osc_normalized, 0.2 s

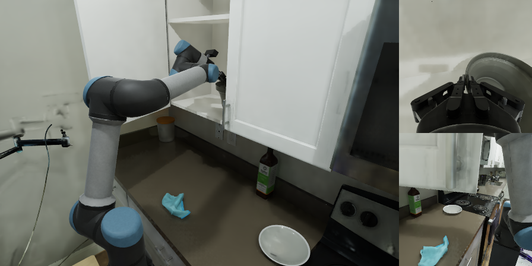R 715 242 606, 76 -31 -58, -31 -95 10, 6. Camera -178 -551 828, 61 68 -40, 74 -67 0

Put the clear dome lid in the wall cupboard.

[-0.003, 0.003, -0.037, 0.000, 0.000, 0.000, 1.00]
